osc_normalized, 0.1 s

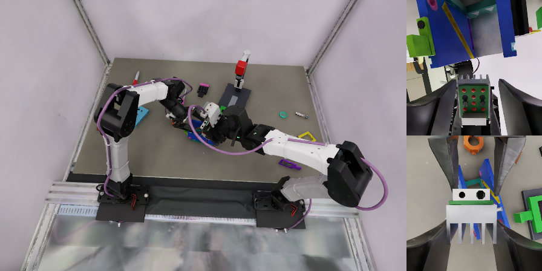R 237 -25 141, 49 66 -56, 85 -51 14, 49. L 275 19 105, -29 -68 -68, 85 -51 15, 58. Camera -192 -1 869, 49 1 -87, 4 -100 2

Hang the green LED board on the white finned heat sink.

[0.000, 0.000, 0.000, 0.000, 0.000, 0.000, 0.21, 0.000, 0.000, 0.000, -0.005, -0.002, -0.002, -0.33]
